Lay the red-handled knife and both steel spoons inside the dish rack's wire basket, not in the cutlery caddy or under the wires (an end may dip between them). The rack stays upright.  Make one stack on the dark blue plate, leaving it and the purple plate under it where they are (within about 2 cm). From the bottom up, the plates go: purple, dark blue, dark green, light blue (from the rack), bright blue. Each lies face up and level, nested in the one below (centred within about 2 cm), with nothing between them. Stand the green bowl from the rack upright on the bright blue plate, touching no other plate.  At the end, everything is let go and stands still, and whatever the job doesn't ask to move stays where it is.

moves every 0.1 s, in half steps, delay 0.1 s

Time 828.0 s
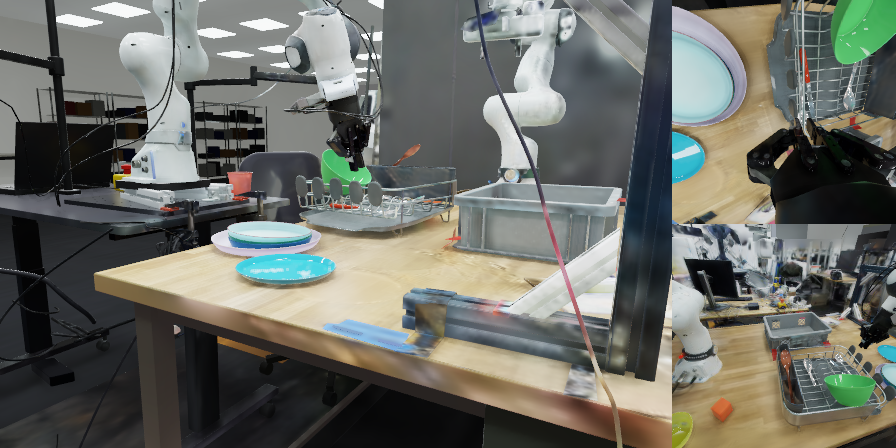C510 R505519527527594523569465564018e421379562

R407560349512510481500
R408564350513508483500
R413566347514508481500
R414566341514510481500
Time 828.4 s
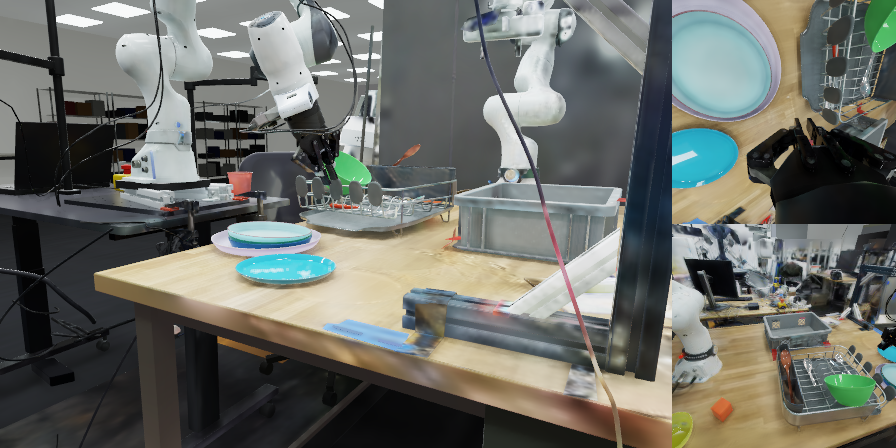C510 R490525506537588528567453558018e416382550

R413570337516510480500
R412572335516510480500
R411576334517510482500
R410578332515510483500
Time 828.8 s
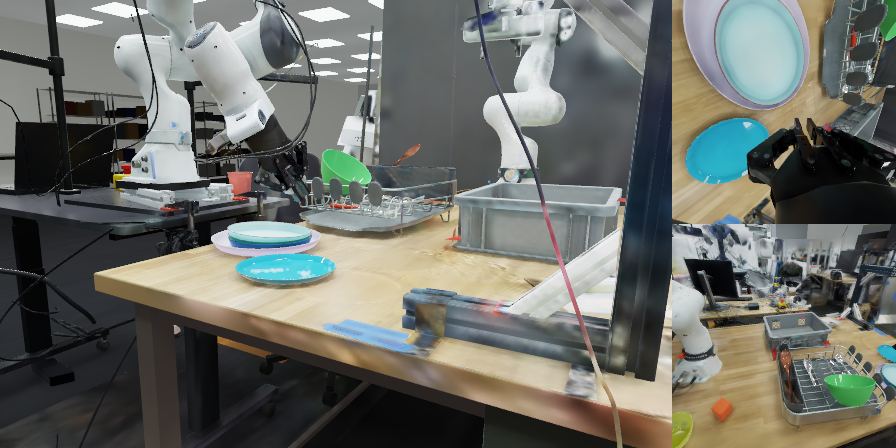C510 R475531484549581534563441550018e411391535

R410582332515508483500
R407584334516508485500
R404588333518506487500
R404590341516506488500
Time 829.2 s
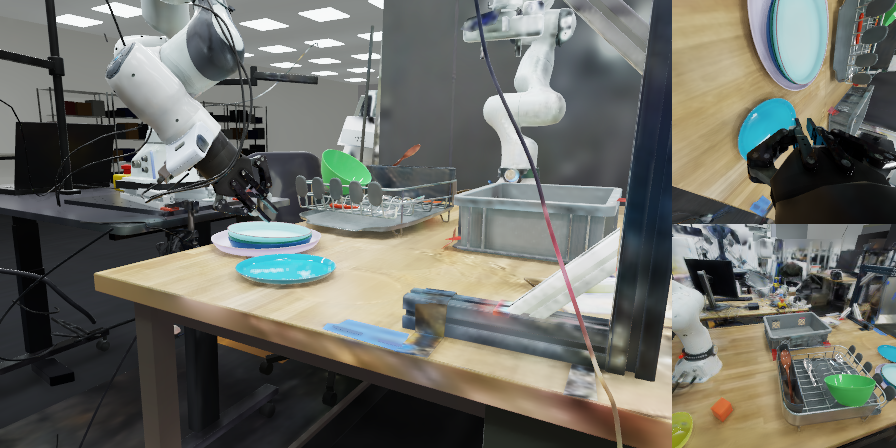C510 R462537461560571537558430541018e403406520

R404592348515504490500
R421584379513502494500
R439576408512500500500
R463564445509498506500
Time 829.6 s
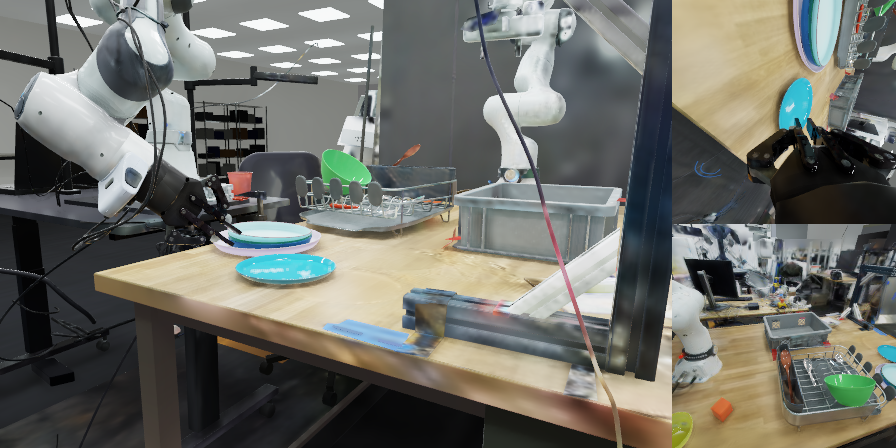C510 R450543442569562538551421535018e395424510

R481552470507498512500
R491544486504498514500
R491536494505498516500
R487534499505498516500
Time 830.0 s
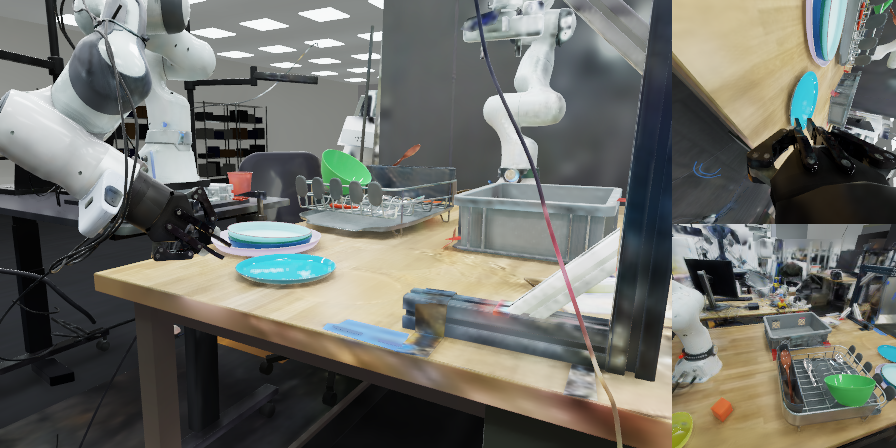C510 R450545438569561539550421535018e393433507

R484534501504500514500
R485532502503500512500
R488526500503500508500
R492516498
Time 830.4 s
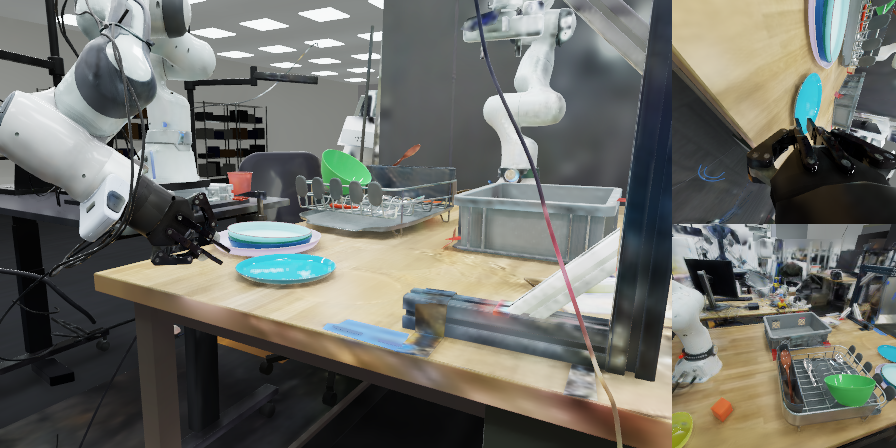C510 R449549439566563541553422534018e394435507

R495506496
hold
hold
hold
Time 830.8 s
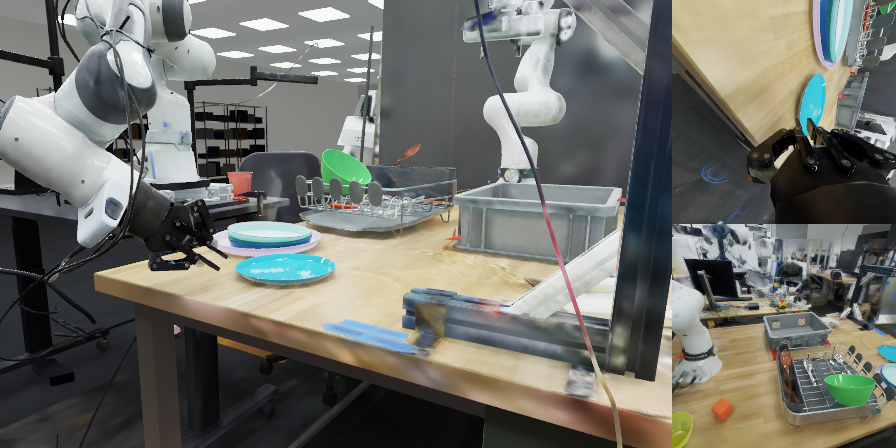C510 R448550438565564541554423534018e394437507

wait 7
R506512506
R510526508
R516536511
R521544510
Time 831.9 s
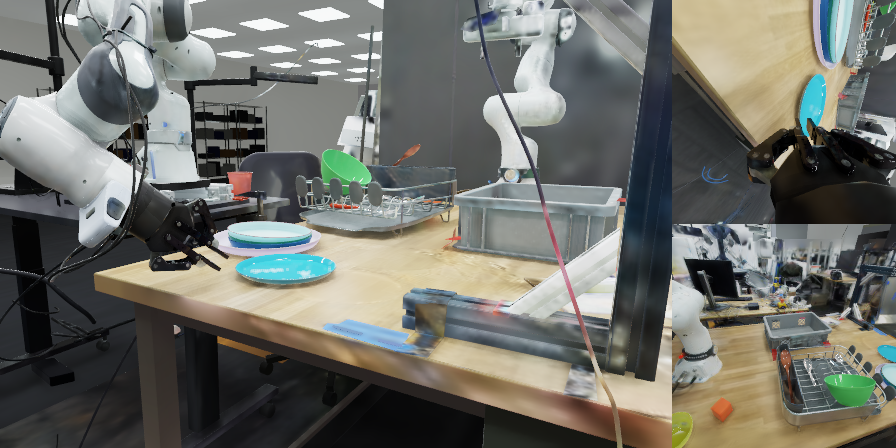C510 R449551439564564542554423533018e394437507

R526542512
R531536511
R530526510
R530516507
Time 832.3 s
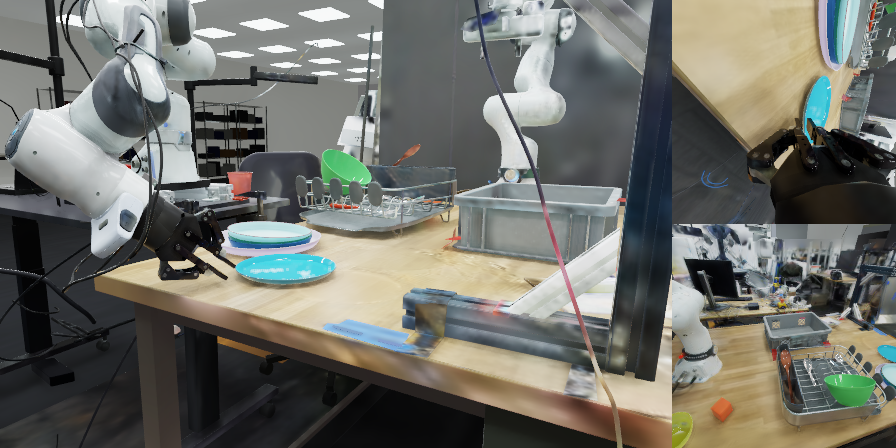C510 R451555442563565543555424534018e396438507

R529512505497504495500
R529508505497504495500
R530506507498504494500
R530504510498504494500
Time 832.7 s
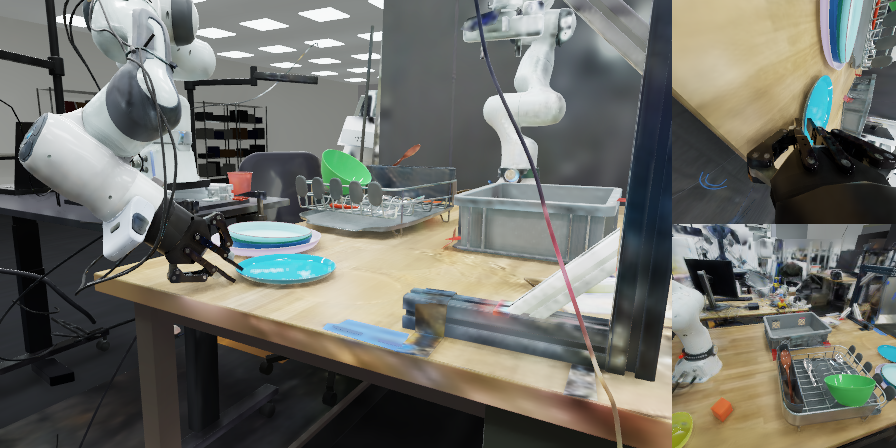C510 R454556443563565543555424534018e397438507

R526504507498506494500
R519504504498506497500
R514504503498506497500
R513504501498504497500
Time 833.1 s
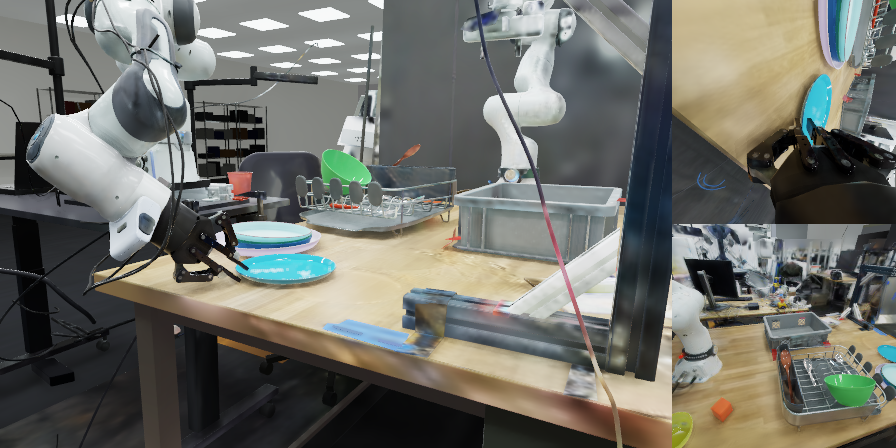C510 R455556443563565542555424534018e398438507

R513504501500504496500
R513504501500504496500
R511504502500504496500
R508504502
